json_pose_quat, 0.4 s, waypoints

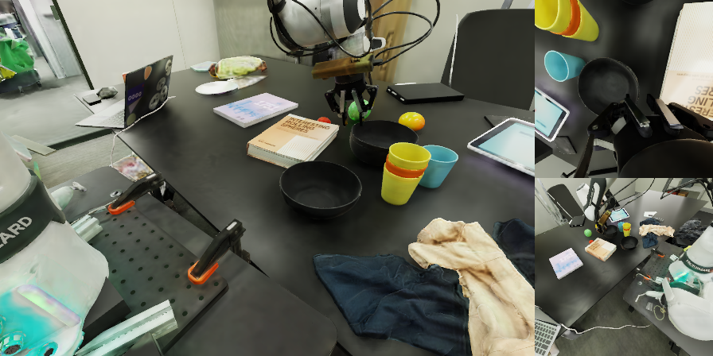R 725 -32 94, 5 -24 -97, -16 96 -24, 43. Camera 49 -309 407, 60 54 -59, 65 -76 -3
{"arm": {"position": [0.725, -0.032, 0.094], "rotation": [0.017, -0.084, 0.989, -0.121], "gripper": 0.043}}

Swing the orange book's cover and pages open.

{"arm": {"position": [0.703, -0.008, 0.154], "rotation": [0.007, -0.084, 0.994, -0.076], "gripper": 0.090}}
